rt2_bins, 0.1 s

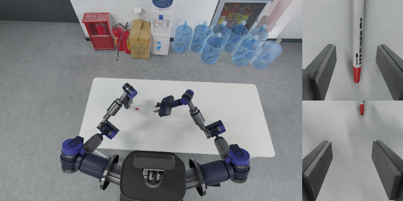R 460 0 183, 13 60 -79, 97 -23 -1, 39. L 543 228 64, 0 1 -100, 97 -26 0, 39. Camera -95 7 1405, 46 3 -89, 5 -100 0

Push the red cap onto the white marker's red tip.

0 128 128 128 128 128 128 145 130 136 138 128 128 128 144
